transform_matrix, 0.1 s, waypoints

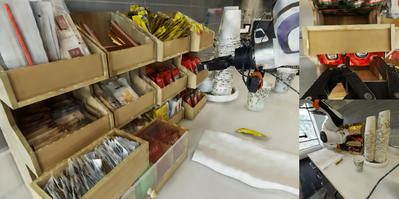R 661 -134 203, 96 13 -26, -13 99 4, 54. Camera 410 501 375, 56 -71 -42, -79 -61 -2
matrix: -0.267 -0.127 0.955 0.661 0.002 0.991 0.133 -0.134 -0.964 0.038 -0.264 0.203; gripper: 0.054

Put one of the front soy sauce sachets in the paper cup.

matrix: -0.266 -0.123 0.956 0.658 0.002 0.992 0.128 -0.135 -0.964 0.036 -0.263 0.206; gripper: 0.055
